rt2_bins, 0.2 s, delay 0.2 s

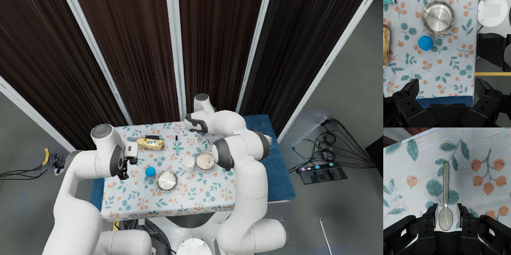R 659 -136 52, -3 -1 -100, -32 -95 2, 30. L 328 247 311, 1 0 -100, -100 1 -1, 85. Camera -91 -40 1254, 55 -2 -84, -8 -100 -2

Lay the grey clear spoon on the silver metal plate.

0 128 128 125 128 128 128 166 128 128 128 128 128 128 0
